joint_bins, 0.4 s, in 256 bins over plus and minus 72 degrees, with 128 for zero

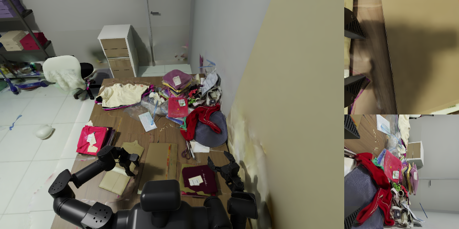R joints 32 -7 -54 -160 -39 53 32, 375 -335 222, 93 27 -24, 27 -96 -2, 108. L joints -75 69 -88 -115 10 25 -71, 373 222 11, -9 -25 -96, -95 32 0, 67. Camera -86 -61 1187, 64 -1 -77, -5 -100 -3

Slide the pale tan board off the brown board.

128 128 128 128 128 128 128 255 127 129 129 126 129 130 126 156
